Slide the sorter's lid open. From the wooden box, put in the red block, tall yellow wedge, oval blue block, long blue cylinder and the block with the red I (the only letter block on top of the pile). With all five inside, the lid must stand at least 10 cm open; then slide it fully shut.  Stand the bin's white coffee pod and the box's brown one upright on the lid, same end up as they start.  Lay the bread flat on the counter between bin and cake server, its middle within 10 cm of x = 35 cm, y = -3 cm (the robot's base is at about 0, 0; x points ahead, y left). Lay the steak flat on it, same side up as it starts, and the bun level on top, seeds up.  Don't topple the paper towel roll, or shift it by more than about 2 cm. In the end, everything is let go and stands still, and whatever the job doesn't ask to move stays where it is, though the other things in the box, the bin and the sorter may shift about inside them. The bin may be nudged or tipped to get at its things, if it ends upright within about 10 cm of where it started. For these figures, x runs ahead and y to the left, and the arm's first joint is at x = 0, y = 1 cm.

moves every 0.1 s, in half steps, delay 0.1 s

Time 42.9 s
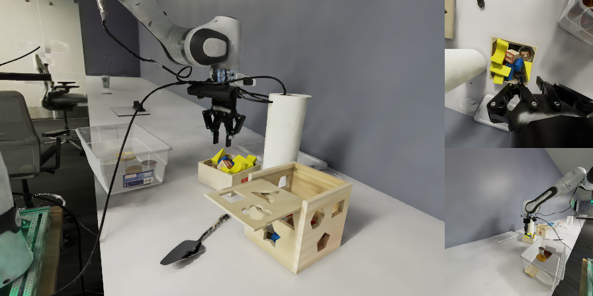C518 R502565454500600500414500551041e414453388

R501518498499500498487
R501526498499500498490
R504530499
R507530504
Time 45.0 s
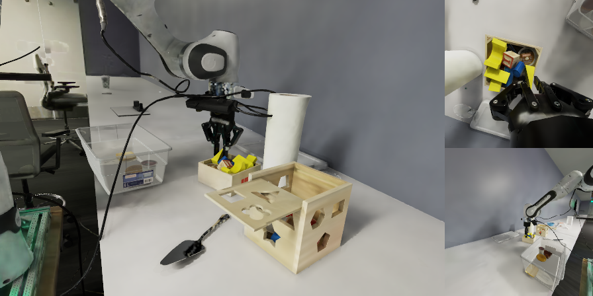C518 R502573453501600499414501551028e416455389

hold
hold
hold
hold
R498500499499500502472
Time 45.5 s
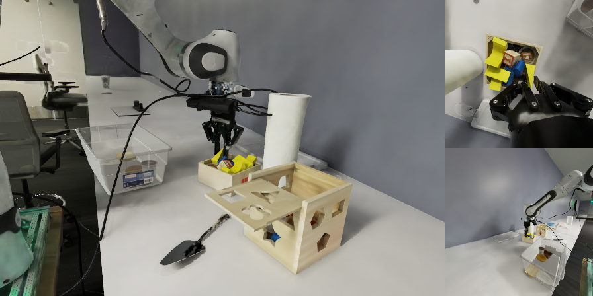C518 R502573453501600500414501551028e416455389

R498500499499500502472
R498500499499500502475
R498500499501500502485
R498500501500500500487
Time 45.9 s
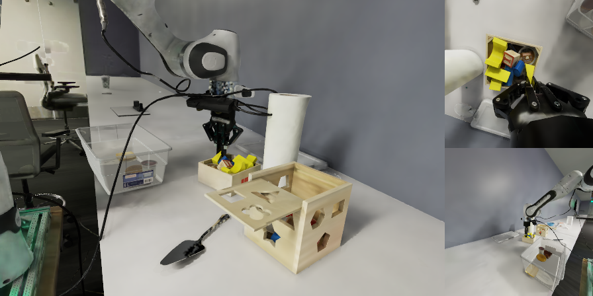C518 R502573453501600499414501551013e416455389

R498500501500500500487
R500500500500500500487
hold
R498500501
R498500501
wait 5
R500488500
R500476500
R500460500
R500448500
R498426499
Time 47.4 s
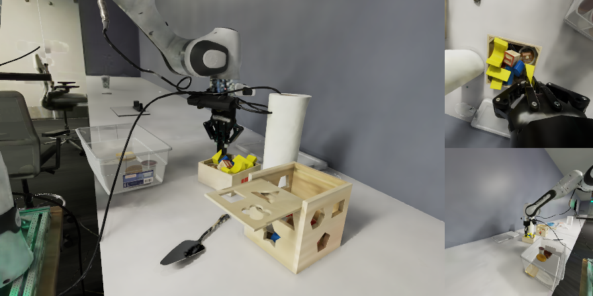C518 R503571453500600499414501551013e416454389

R495410497
R499406484502502499490
R502408470502504499490
R507426444502508499490
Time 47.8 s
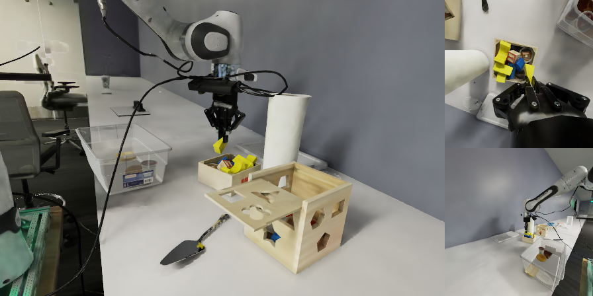C518 R503560453500600498414501551013e413453387

R514442425502512499490
R518452412502514501490
R511468428504510501490
R508472427504508501490
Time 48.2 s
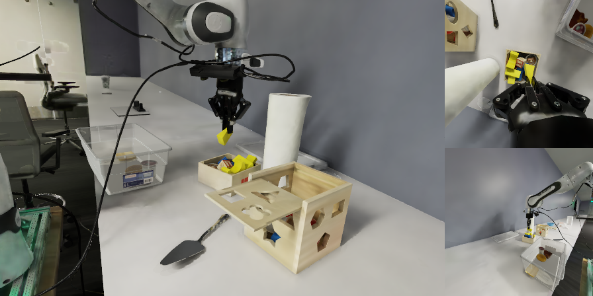C518 R506551443501600497418502557013e409451383

R506472426504508501490
R507470415504508501490
R502474429506504500490
R504474426506504500490
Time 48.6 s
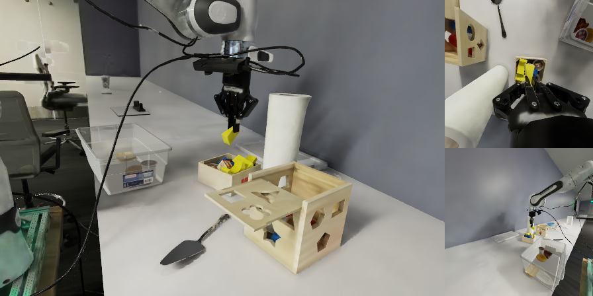C518 R510547432500600497422502563013e408450380

R505474424506506500490
R507472415506508500490
R505478430506506500490
R509478429506506500490
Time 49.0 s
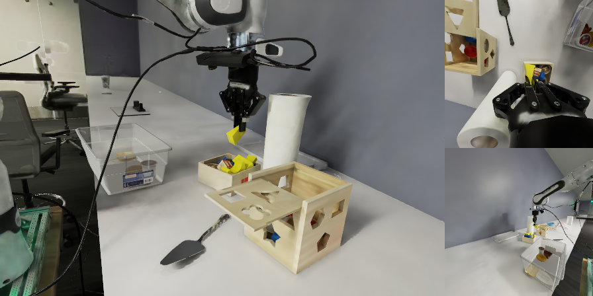C518 R513544421500600497426502567013e406449377

R515480429506506500490
R521478421506508500490
R518480439506504500490
R526480438506504500490
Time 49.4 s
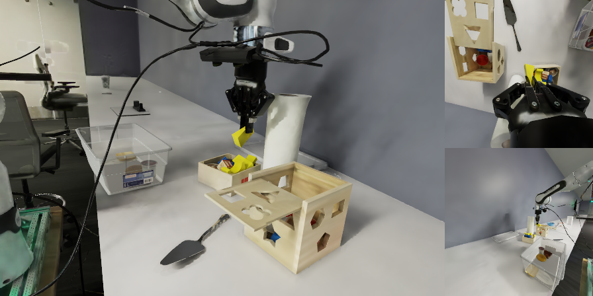C518 R516542411500600497430502571013e405449375

R534480438506506500490
R545480431506508500490
R540484445506506500490
R552490448504506501490
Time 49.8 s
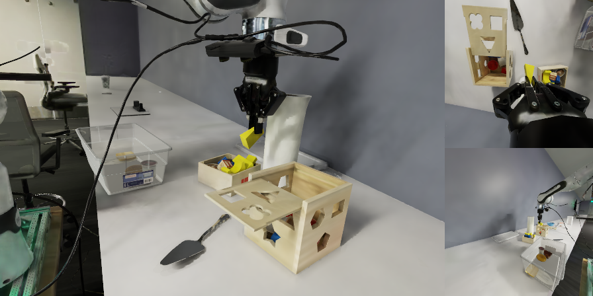C518 R520539401500600497434503575013e406449374

R560496449504506501490
R569498445504508501490
R561502453507504502490
R565504452507504502490
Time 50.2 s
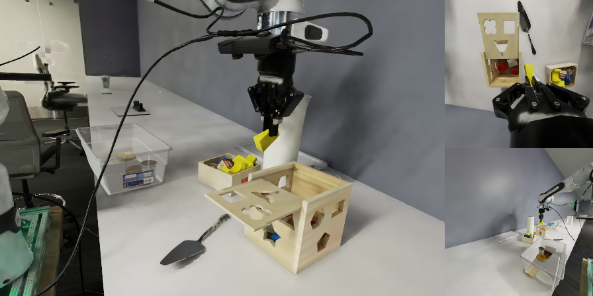C518 R528537390501600496440503580013e411450374

R571506450507506502490
R578506444506508500490
R564504456506504500490
R557520465506502500490
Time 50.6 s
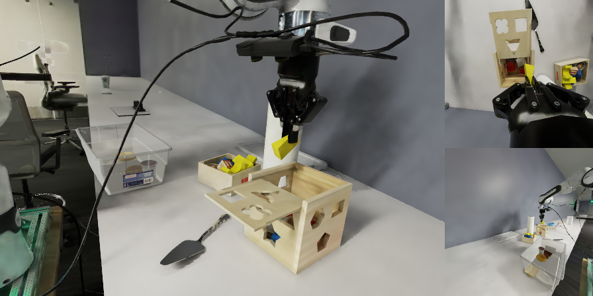C518 R536538382500600497445503583013e418453374

R549532474506502500490
R537558483
R530578489506498498490
R526592495506496498490
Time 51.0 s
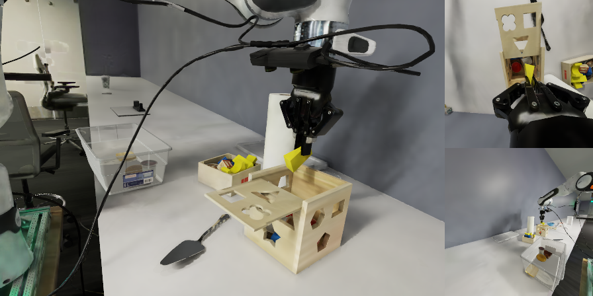C518 R541543377498600497447502585013e424456375

R520576498507496496490
R515572500507496496490
R510564499507496494490
R508558498507494494490
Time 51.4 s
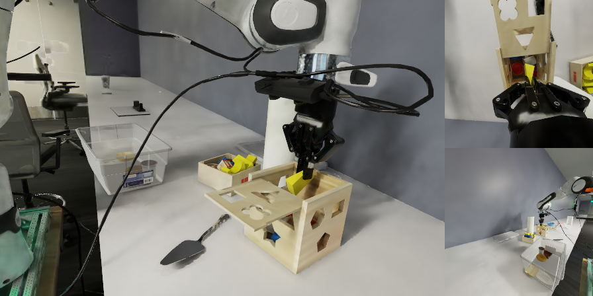C518 R543555377497600496448502585013e429459376

R506552498507494494490
R504546501509496493490
R504538501509496493490
R504532501509496495490
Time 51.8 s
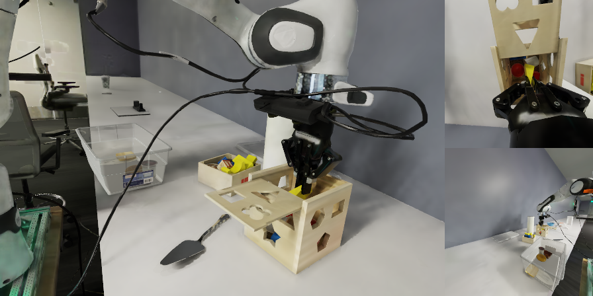C518 R543563377497600496448502585013e431460376

R504524501507496496490
R506522500507496494490
R506522500507496494490
R506524500507496494490
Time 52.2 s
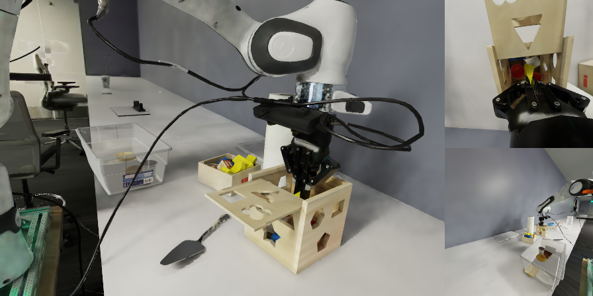C518 R543566377497600496448502585013e432461377

R504522501507496494490
R504516501507496494490
R505512503507496494490
R505508503507496494490
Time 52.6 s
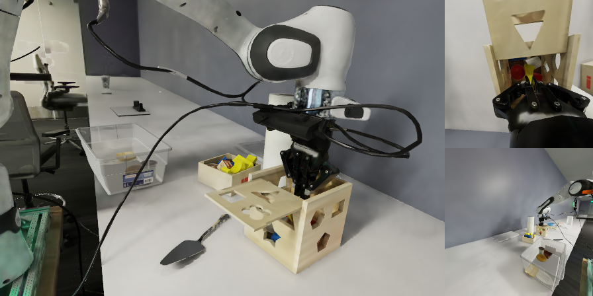C518 R543568376497600496448502585013e432461377

R505506503507496494490
R505506503507496496490
R505506503507496496490
R502506501507496496490
R500504500505496496490
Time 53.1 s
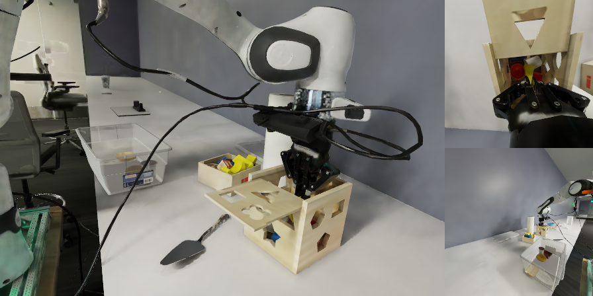C518 R544568377498600497447502585013e432461377

R496504499
R492502500
R490502501
R494496502
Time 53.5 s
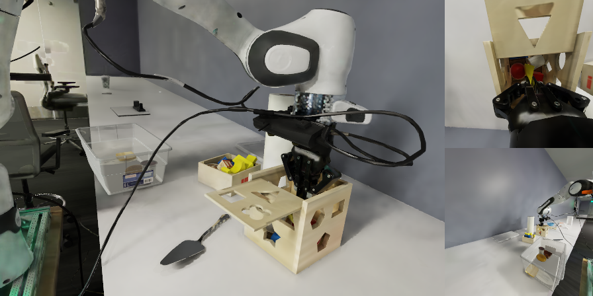C518 R544570376500600499446501584013e433461376

R499490502
R501488502
R501490502
R500494500
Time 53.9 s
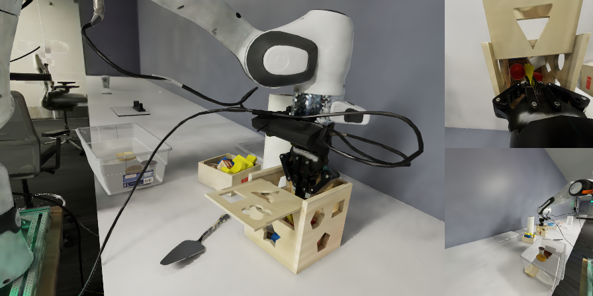C518 R544569377500600499446500584013e432461376

hold
hold
hold
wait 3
R500500500500502500516
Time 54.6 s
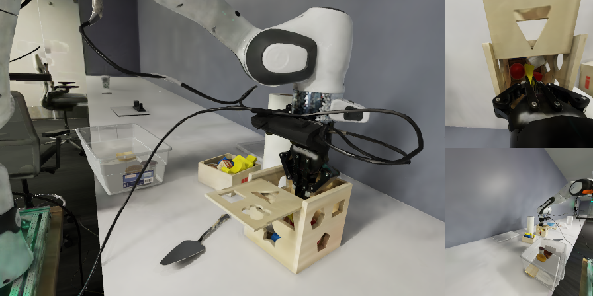C518 R544569377500600500446500584013e432461376

R500500500500502500516
R500500500500502500515
R500500500500502500507
hold
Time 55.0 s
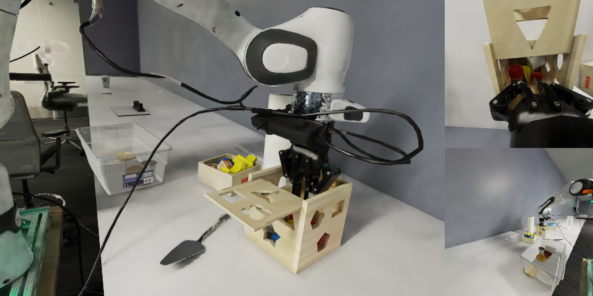C518 R544569377500600500446500584028e432461376

hold
hold
hold
hold
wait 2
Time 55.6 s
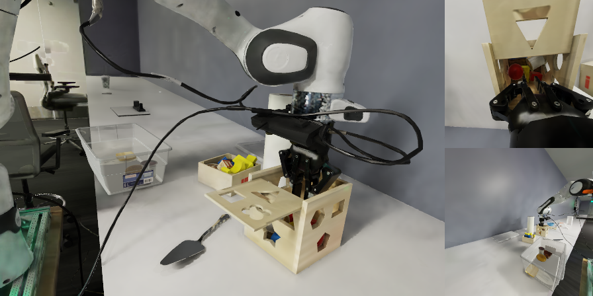C518 R544569377500600500446500584028e432461376

R502462499
R502426499
R499380502
R499346502498502501500
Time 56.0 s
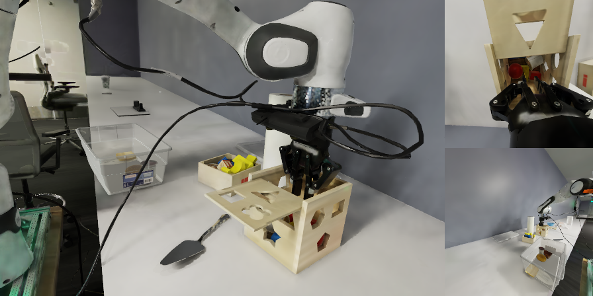C518 R544565377500600500446500584028e430460375

R486370508496508501500
R477408515496514501500
R457460531494526502500
R442498546493534504500
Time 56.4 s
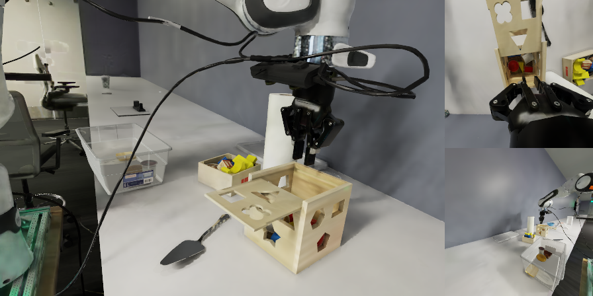C518 R542546379501600502451498587028e424456374

R443514541493532504500
R436520545492534502500
R432518547494538500500
R442514537495532497500
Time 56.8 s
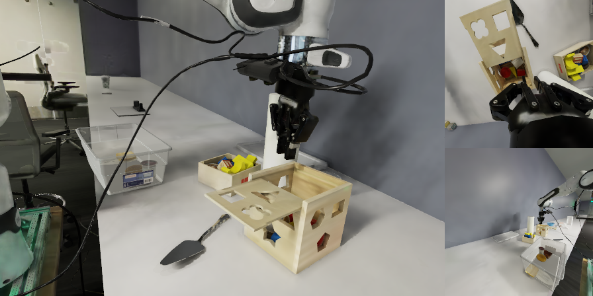C518 R534547387498600501468498595028e419454375

R440514544494534495500
R437514549494538495500
R448512542494532495500
R448514550494534495500
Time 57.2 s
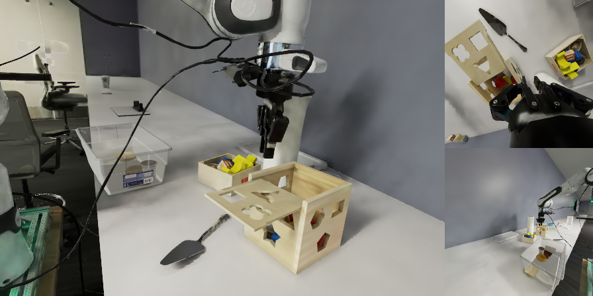C518 R525550395497600501487498599028e413451375

R450516556494538493500
R461512546494530493500
R464514554496532495500
R463514560496536495500
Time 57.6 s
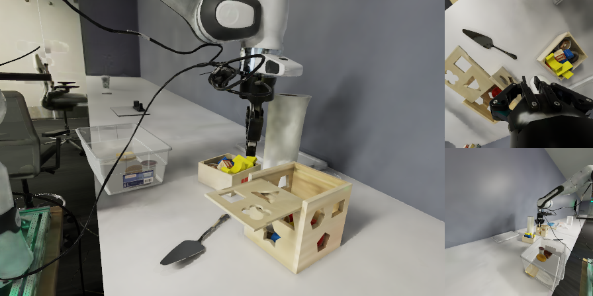C518 R519552403497600501503499600028e409450375

R472512548496532495500
R473514560496534495500
R476516567494536495500
R481514557494532495500
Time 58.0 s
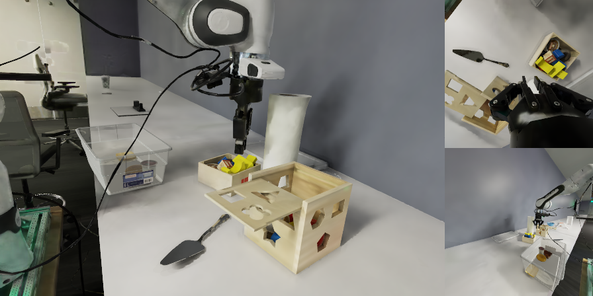C518 R513554413497600501524500597028e407449376

R484516567494534495500
R487518572496538495500
R495518562496532495500
R495524568496534495500
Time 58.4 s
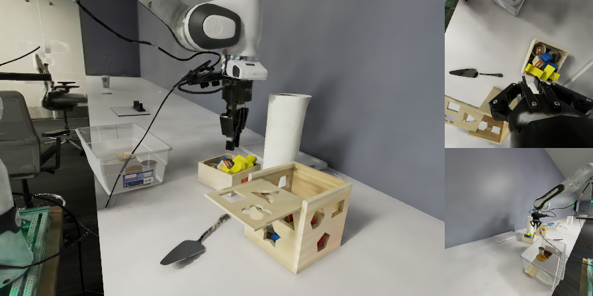C518 R509556424497600501542500591028e407449378

R495530570495536497500
R495530564495532497500
R497532561495530497500
R501530554495526497500
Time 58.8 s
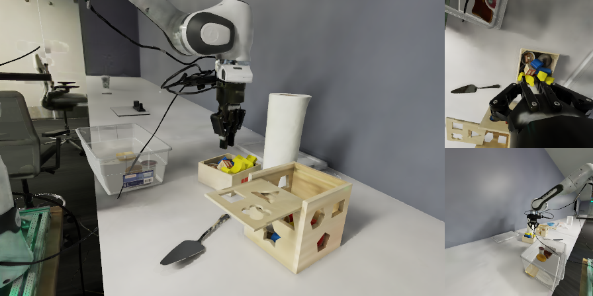C518 R506559433498600501557501582028e408450380

R505526546497524497500
R507524540497520497500
R510520535497516497500
R510516528497512497500
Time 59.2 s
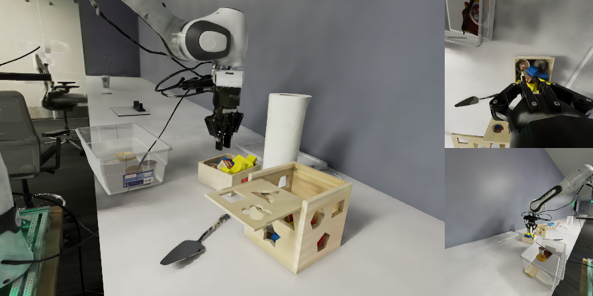C518 R503562439497600501567501574028e409451382

R512514526497508497500
R511514524497508497500
R511514524497508497500
R509516524497508497500
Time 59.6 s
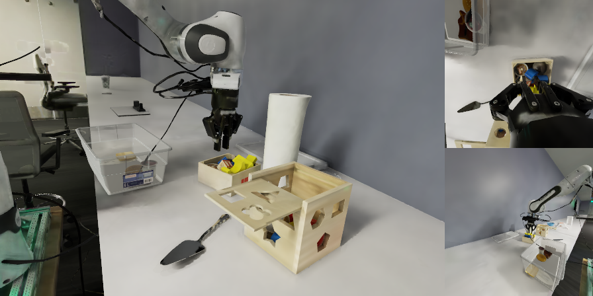C518 R502564442497600501572501570028e410451383

R510516522497506497500
R511514518496504495500
R515510515
R513508511
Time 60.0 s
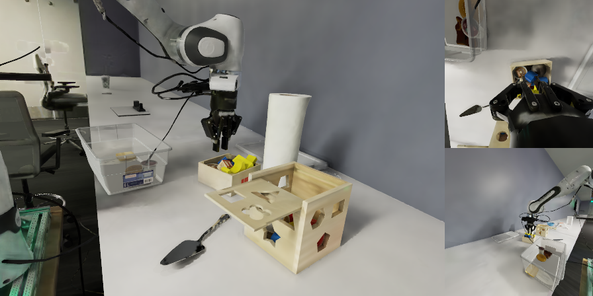C518 R502565444497600501575501567028e410451384

R513506509
R515506508
R515506508
R512506507
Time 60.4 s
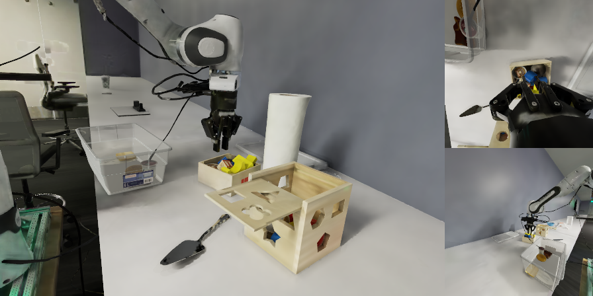C518 R502565444498600500575501566028e410451384

R510504507
R508502506
R505500503
hold
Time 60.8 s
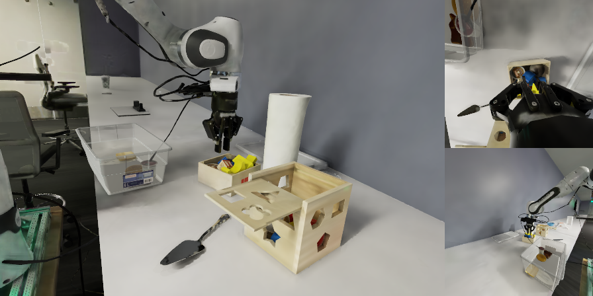C518 R503566445500600499574501567028e411452385

hold
hold
hold
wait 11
R498506501501498502532
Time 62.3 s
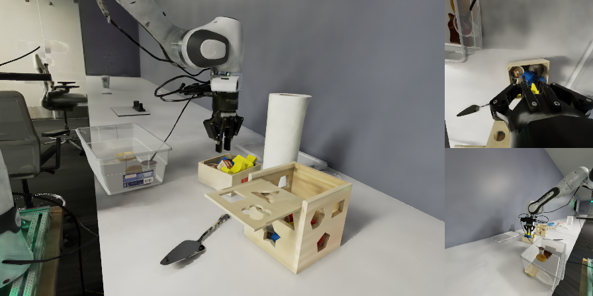C518 R504566445500600499574501567028e412452385

R497514505501498502532
R497524505501496502528
R498534507501496502520
R498540507500496500511
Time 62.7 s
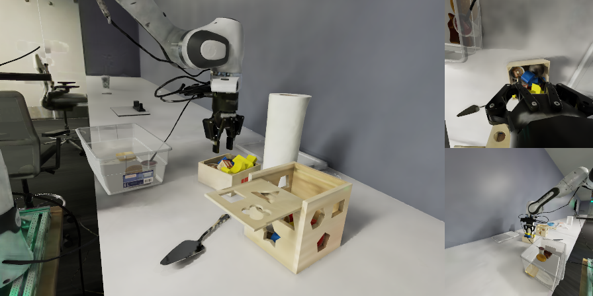C518 R504566445499600499574501567049e412452385

R498542507
R500538508
R500532508
R502528508
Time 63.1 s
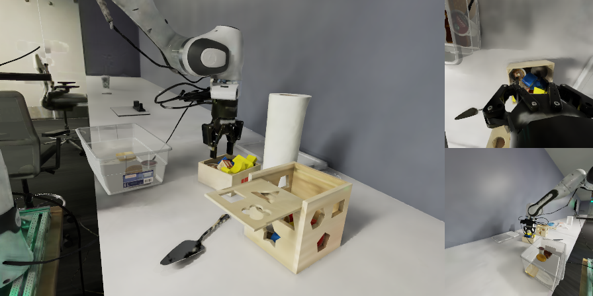C518 R503572445498600498574502567060e414453386

R502526508
R502526506
R502526506
R502520506
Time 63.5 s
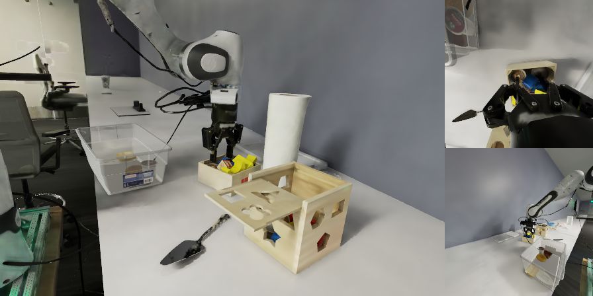C518 R503574445498600498574502567060e415454387

R502516506
R502512506
R502510506
R502508506
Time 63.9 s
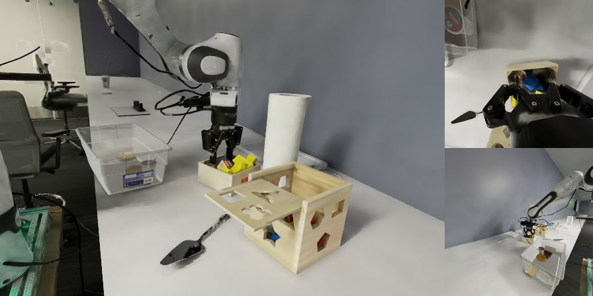C518 R503575445498600498574502567060e415454387

R502508506
R502508506
R501506504
R501504502
